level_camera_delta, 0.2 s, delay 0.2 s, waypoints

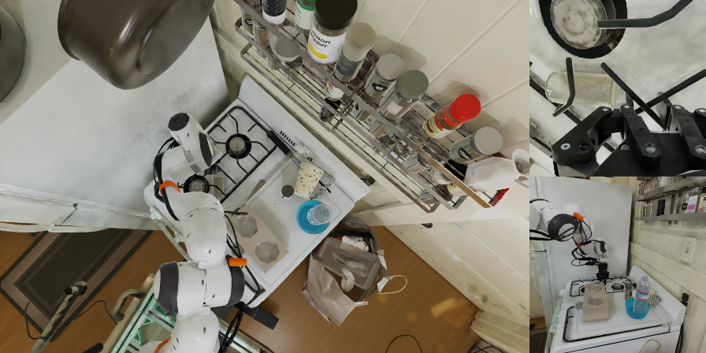R -185 1385 263, 21 96 -20, 0 21 98, 31. Camera 1422, 0 99 16, 100 0 0

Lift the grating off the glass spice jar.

R502468501493500506470
